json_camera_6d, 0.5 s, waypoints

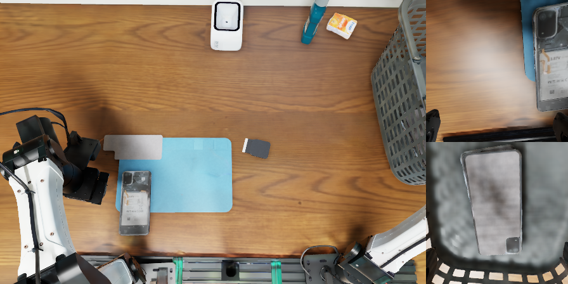R 555 -48 819, -3 25 97, 98 -16 7, 97. L -289 105 805, 1 32 95, 98 18 -7, 84. Camera 919, 0 -31 -95
{"right": {"position": [0.555, -0.048, 0.819], "rotation": [-0.176, -0.954, 0.244, 0.984, -0.163, 0.069], "gripper": 0.097}, "left": {"position": [-0.289, 0.105, 0.805], "rotation": [0.190, -0.931, 0.312, 0.982, 0.176, -0.072], "gripper": 0.084}}

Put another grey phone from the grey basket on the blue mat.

{"right": {"position": [0.554, -0.031, 0.859], "rotation": [-0.178, -0.954, 0.242, 0.984, -0.166, 0.068], "gripper": 0.098}, "left": {"position": [-0.288, 0.105, 0.805], "rotation": [0.187, -0.931, 0.315, 0.982, 0.174, -0.068], "gripper": 0.083}}
